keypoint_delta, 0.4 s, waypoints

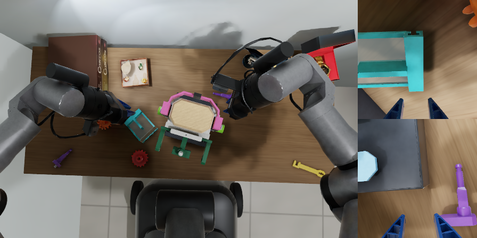R 131 796 90, -34 93 -13, 33 25 91, 28. L -188 806 81, 40 91 -6, -65 33 69, 23. Camera 858, -4 100 6, 100 4 0

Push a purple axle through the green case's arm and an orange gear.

R482502523549525531543502546 L500500500503499497497502503
